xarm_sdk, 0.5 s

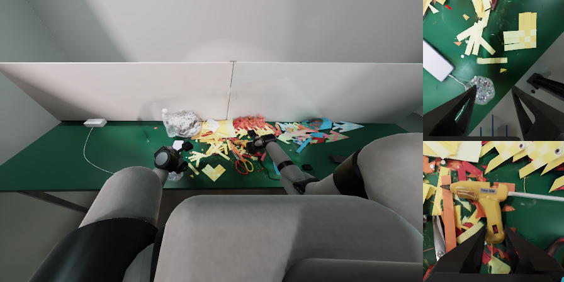R 596 -205 18, 49 13 -86, 24 -97 -1, 36. L 405 214 112, 22 -26 -94, -76 -65 0, 68. Base. Camera 62 60 658, 69 0 -72, 0 -100 0
right.set_servo_cartesian([596.2, -205.4, 18.4, -179.3, -30.6, 13.2])
right.set_gripper_position(341)
left.set_servo_cartesian([404.6, 214.4, 111.6, 180.0, -20.0, -49.4])
left.set_gripper_position(638)
base.move(0.0, 0.0, 0.0)

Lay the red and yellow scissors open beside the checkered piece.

right.set_servo_cartesian([596.6, -205.5, 17.3, -179.5, -30.2, 13.4])
right.set_gripper_position(548)
